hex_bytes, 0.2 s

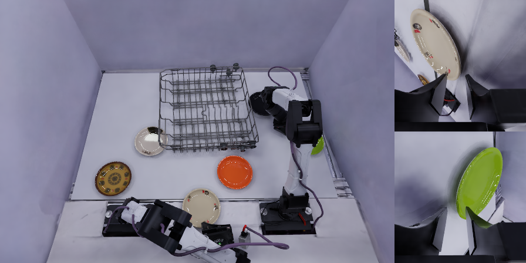R 436 925 536, 71 70 -11, 64 -70 -32, 33. L 37 914 113, -6 74 67, 17 67 -73, 33. Camera 953, 0 87 50, 100 0 0

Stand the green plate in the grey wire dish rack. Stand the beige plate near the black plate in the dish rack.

7F78228387F27DC8139A08147EB86A8257B57F79C2
